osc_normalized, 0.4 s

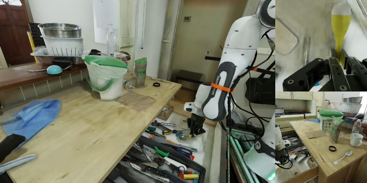R 276 -152 -163, 0 0 -100, -59 81 0, 14. Camera 465 538 423, 22 -87 -45, -96 -27 6

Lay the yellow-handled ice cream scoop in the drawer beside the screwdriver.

[0.003, -0.001, -0.003, 0.000, 0.000, 0.000, 1.00]
